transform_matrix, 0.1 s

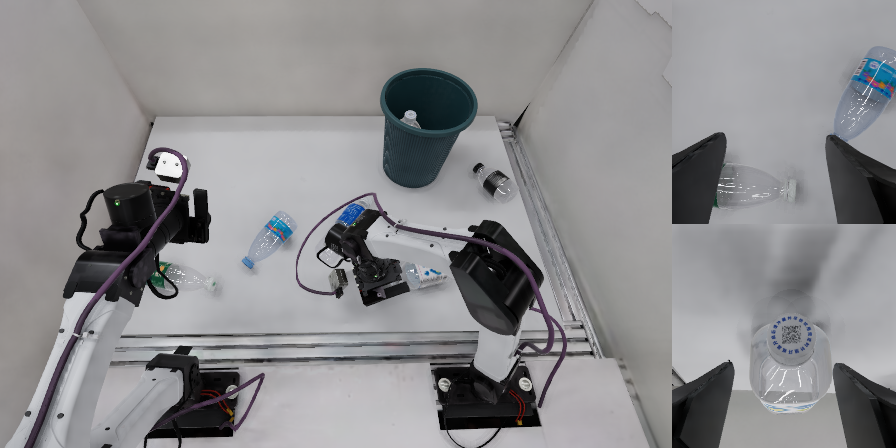R 231 -146 55, 7 -30 -95, 97 23 0, 66. L 288 283 245, 86 -9 -51, -14 -99 -6, 67. Camera -108 11 854, 52 -2 -86, -2 -100 1
right matrix: -0.216 0.974 0.071 0.231 0.926 0.227 -0.303 -0.146 -0.311 0.000 -0.951 0.055; gripper: 0.066
left matrix: 0.498 -0.144 0.855 0.288 -0.128 -0.988 -0.091 0.283 0.858 -0.065 -0.510 0.245; gripper: 0.067

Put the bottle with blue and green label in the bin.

right matrix: -0.219 0.972 0.084 0.234 0.929 0.234 -0.287 -0.143 -0.299 0.015 -0.954 0.041
left matrix: 0.499 -0.144 0.855 0.288 -0.129 -0.988 -0.091 0.283 0.857 -0.064 -0.511 0.245; gripper: 0.066
